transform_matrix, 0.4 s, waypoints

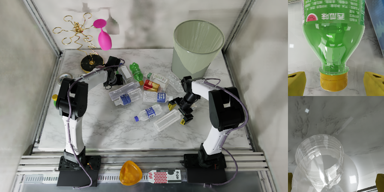R 237 -189 36, -24 35 -90, -84 -54 1, 88. L 459 168 43, 41 2 -91, 10 -99 2, 59. Camera -164 -10 951, 50 0 -87, -1 -100 -1
right matrix: 0.486 -0.840 -0.242 0.237 -0.762 -0.543 0.353 -0.189 -0.427 0.013 -0.904 0.036; gripper: 0.088
left matrix: 0.907 0.101 0.408 0.459 0.099 -0.995 0.025 0.168 0.409 0.018 -0.913 0.043; gripper: 0.059

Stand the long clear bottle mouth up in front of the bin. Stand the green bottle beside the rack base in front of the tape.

right matrix: 0.487 -0.843 -0.228 0.242 -0.765 -0.538 0.355 -0.184 -0.421 0.002 -0.907 0.024; gripper: 0.089
left matrix: 0.899 0.111 0.424 0.459 0.102 -0.994 0.044 0.170 0.427 0.003 -0.904 0.030; gripper: 0.058
